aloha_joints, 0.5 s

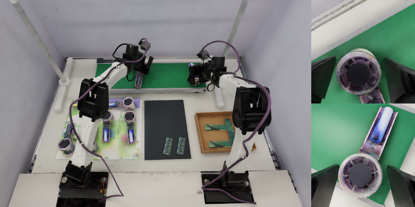R joints 3 119 83 -4 -22 -11, 535 -216 75, 69 41 -60, 46 -89 -7, 82. L joints -19 141 120 -16 5 8, 613 90 72, 73 -33 -60, -46 -89 -6, 83. Camera -113 9 851, 52 0 -86, 2 -100 2
[-0.337, 2.461, 2.097, -0.274, 0.080, 0.133, 0.96, 0.053, 2.068, 1.447, -0.069, -0.377, -0.197, 0.96]

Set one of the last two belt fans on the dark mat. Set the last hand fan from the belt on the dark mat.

[-0.337, 2.461, 2.097, -0.274, 0.080, 0.129, 0.60, 0.053, 2.068, 1.447, -0.062, -0.377, -0.197, 0.61]
